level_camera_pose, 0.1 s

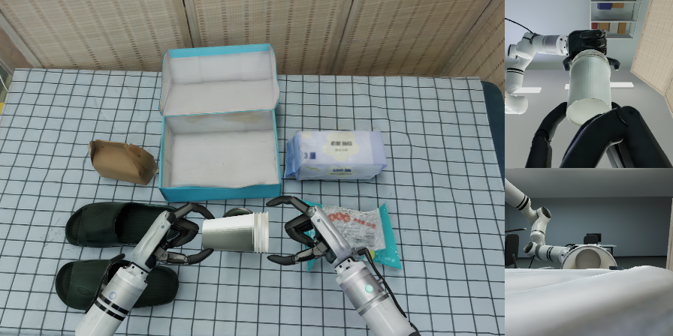R 31 651 145, -97 -24 -1, -1 1 100, 89, tips -25 76 134, -36 150 141, -31 78 85, -43 79 67, -60 77 59. L -84 655 141, 97 -26 1, -1 0 100, 50, tips 12 88 126, 30 129 147, 30 81 88, 41 81 70, 55 84 57. Camera 870, -1 92 38, 100 1 0
R508663286403476499499501600089t500500500i500500500m500500500r500500500l500500500 L479664285597474501499500600050t500500500i500500500m500500500r500500500l500500500

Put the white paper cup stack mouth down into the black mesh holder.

R515663286403477499499501600096t500501500 L479663286598479498501496600044
